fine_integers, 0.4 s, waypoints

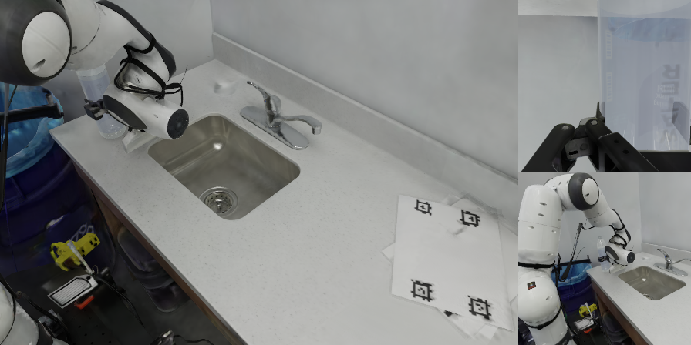R 455 445 116, -5 98 -20, -100 -5 0, 65. Camera 97 -469 690, 53 48 -70, 68 -74 0
45541,44506,11550,-13933,13285,11413,6548

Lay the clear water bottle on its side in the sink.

45471,43439,15553,-14003,13363,11312,2484
